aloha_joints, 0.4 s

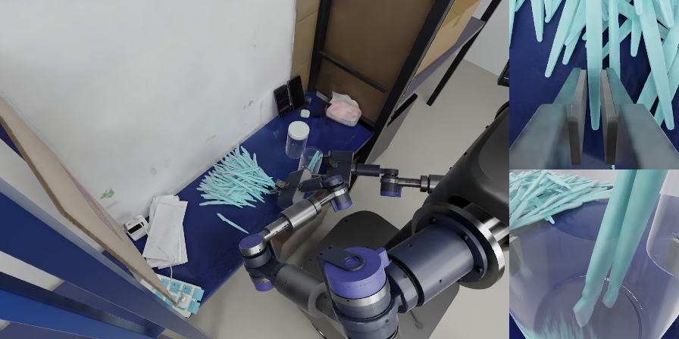R joints 83 -107 -101 -77 133 0 -150, 433 -25 60, 83 48 -28, 50 -87 0, 84. L joints 44 80 0 -90 -11 102 -120, 462 163 33, 60 24 -76, 37 -93 0, 8. Camera 85 635 1160, 38 -38 -84, -70 -71 0
[0.773, 1.399, 0.007, -1.569, -0.192, 1.777, -2.097, 0.09, 1.455, -1.875, -1.760, -1.351, 2.317, 0.007, -2.624, 0.94]

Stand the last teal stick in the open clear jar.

[0.757, 1.441, -0.047, -1.657, -0.234, 1.901, -2.101, 0.00, 1.458, -1.873, -1.778, -1.363, 2.323, -0.044, -2.610, 0.89]
